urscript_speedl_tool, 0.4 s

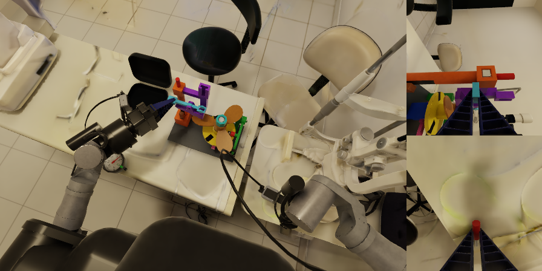R 299 772 -13, 10 99 -7, 55 1 84, 12. L -97 577 319, 75 1 66, 2 -100 -1, 10. Camera 786, 0 94 33, 100 0 0

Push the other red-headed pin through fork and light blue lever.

speedl(in_tool([-0.001, 0.004, -0.042, -0.01, 0.00, 0.00]), a=5) # right
rq_move(255) # right
speedl(in_tool([0.000, 0.000, 0.000, 0.00, 0.00, 0.00]), a=5) # left
rq_move(255) # left
